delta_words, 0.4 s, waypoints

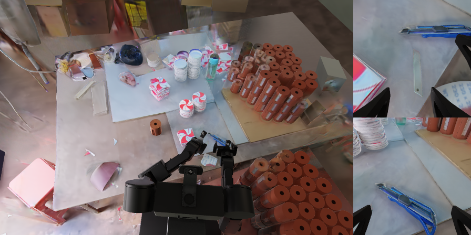R 328 1283 598, 8 37 92, 100 0 -8, 99. L 177 1278 592, 40 77 50, 79 -2 -61, 49. Camera 1384, 1 85 53, 100 -2 0

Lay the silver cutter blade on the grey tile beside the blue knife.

done
